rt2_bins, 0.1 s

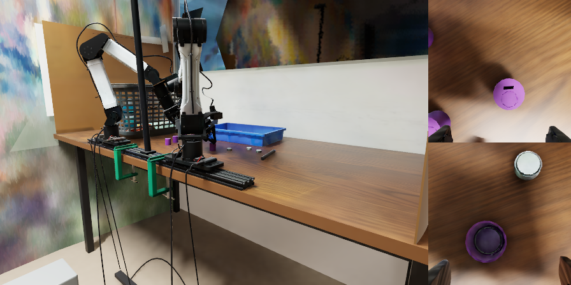R 229 -113 50, 53 -18 -83, -34 -94 -1, 62. L 239 87 95, 37 -25 -89, -56 -83 0, 52. Camera -519 -792 242, 74 64 -20, 66 -75 0

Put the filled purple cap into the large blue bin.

0 128 128 128 127 128 128 92 128 128 128 128 128 128 119
